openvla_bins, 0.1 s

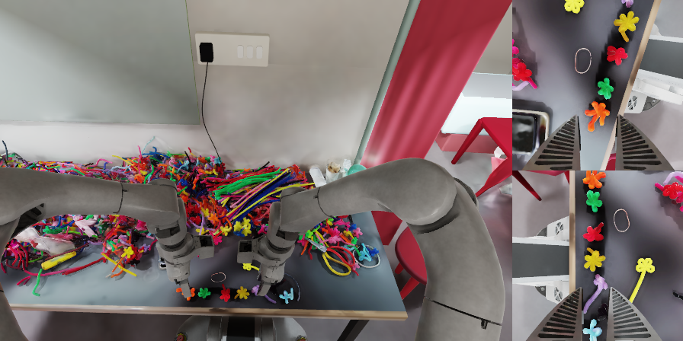R 14 347 932, -17 71 68, 2 -69 72, 38. L -209 341 927, -3 72 69, 27 67 -69, 56. Camera 962, 3 -72 -70

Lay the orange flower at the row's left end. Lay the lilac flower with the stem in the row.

133 119 119 128 128 128 86 124 118 119 128 128 128 122
